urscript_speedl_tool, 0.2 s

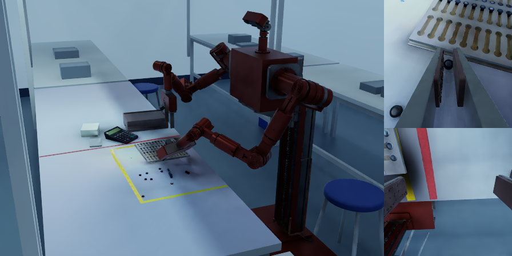R -122 768 2186, 2 100 3, -32 -3 95, 94. L -132 808 1817, -47 62 63, 77 -5 63, 9. Camera 839, 0 34 94, 100 0 0

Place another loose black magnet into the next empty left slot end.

speedl(in_tool([0.000, 0.000, 0.000, 0.00, 0.00, 0.00]), a=5) # right
rq_move(0) # right
speedl(in_tool([0.122, 0.305, 0.213, -0.48, -0.12, 0.55]), a=5) # left
rq_move(250) # left
